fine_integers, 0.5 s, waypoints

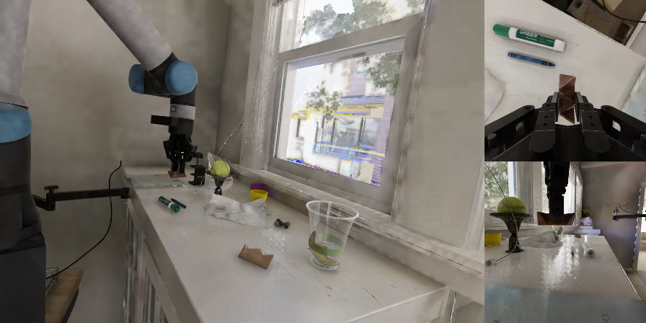R 443 104 92, -1 -1 -100, -16 99 0, 19. Camera -32 -631 248, 71 69 -13, 70 -70 11
44256,10369,9175,2566,-31257,73,1911

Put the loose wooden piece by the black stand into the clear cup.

44640,-10105,13419,2569,-31329,-28,7
